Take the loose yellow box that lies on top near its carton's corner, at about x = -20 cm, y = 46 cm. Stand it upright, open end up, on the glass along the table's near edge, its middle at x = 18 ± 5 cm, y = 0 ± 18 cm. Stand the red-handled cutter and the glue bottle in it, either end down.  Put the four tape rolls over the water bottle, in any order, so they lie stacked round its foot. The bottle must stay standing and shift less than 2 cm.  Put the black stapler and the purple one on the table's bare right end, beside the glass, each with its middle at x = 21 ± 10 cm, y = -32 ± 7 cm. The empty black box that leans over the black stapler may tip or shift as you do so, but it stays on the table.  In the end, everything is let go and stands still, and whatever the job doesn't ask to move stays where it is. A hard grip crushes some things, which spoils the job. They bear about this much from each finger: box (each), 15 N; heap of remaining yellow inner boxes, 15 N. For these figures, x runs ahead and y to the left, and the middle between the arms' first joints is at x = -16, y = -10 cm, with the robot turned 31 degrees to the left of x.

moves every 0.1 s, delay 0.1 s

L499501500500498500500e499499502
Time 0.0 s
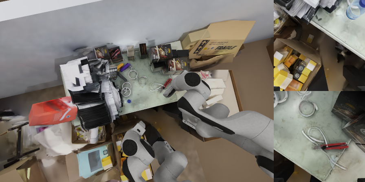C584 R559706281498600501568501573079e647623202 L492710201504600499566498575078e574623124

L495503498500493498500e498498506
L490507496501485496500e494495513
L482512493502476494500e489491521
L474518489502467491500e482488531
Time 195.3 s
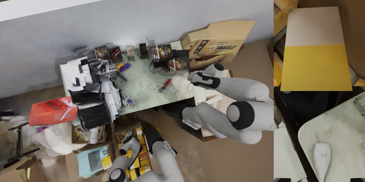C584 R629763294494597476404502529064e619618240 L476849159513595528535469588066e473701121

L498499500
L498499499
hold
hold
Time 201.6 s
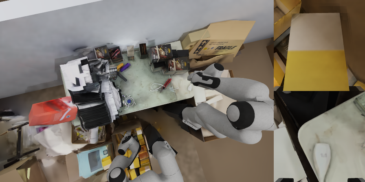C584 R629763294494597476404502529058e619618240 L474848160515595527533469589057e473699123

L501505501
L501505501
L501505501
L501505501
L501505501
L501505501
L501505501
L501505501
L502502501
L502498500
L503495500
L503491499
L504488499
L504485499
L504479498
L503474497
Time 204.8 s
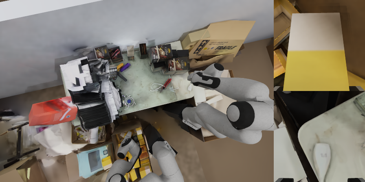C584 R629763294494597476404502529058e619618240 L475835158515595528532469589056e474686121

L499502500
L499502500
L499502500
L499502500
L499502500
L499502500
L499502500
L500502500
L500502500
L501502500
L501502499
L501502499
L501502499
L500502499
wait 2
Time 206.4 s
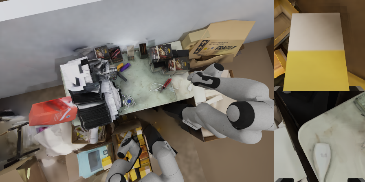C584 R629763294494597476404502529058e619618240 L475835158515595528532469589056e474686121

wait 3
L501489498
L501478497
L502466495
L503456494
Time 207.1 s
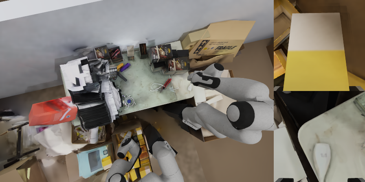C584 R629763294494597476404502529058e619618240 L475834157515595527532469589056e474684121

L504447494
L505443495
L507433494
L509425493
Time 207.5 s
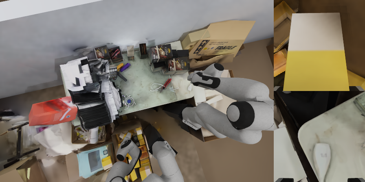C584 R629763294494597476404502529058e619618240 L474824156514595526533470590056e477674122

L510417492
L512412491
L512431492
L516431492
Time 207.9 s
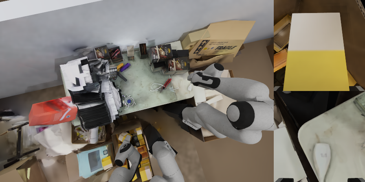C584 R629763294494597476404502529058e619618240 L474804155514595528533469589056e487653125

L518430494500499498500
L526425501501497494500
L531420506501494491500
L541420515501491487500
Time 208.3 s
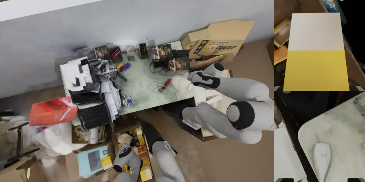C584 R629763294494597476404502529058e619618240 L476789156517594531530465589056e499637131

L536440510499493490500
L542445513498491488500
L546449519499488485500
L551447529500486481500
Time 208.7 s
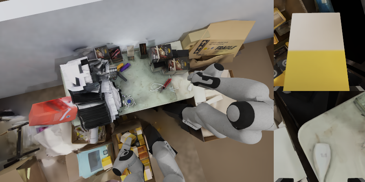C584 R629763294494597476404502529058e619618240 L485770165528589537515458589056e523622145

L547454530498488482500
L542461529496490484500
L538469527495490485500
L529480516495493490500
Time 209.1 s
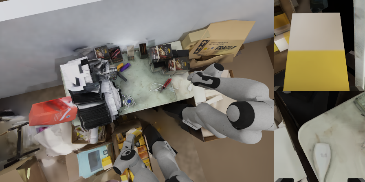C584 R629763294494597476404502529058e619618240 L496758177540581543497455589056e540618155

L527485518495493490500
L527488522496492488500
L529488529496492486500
L524491522497494489500
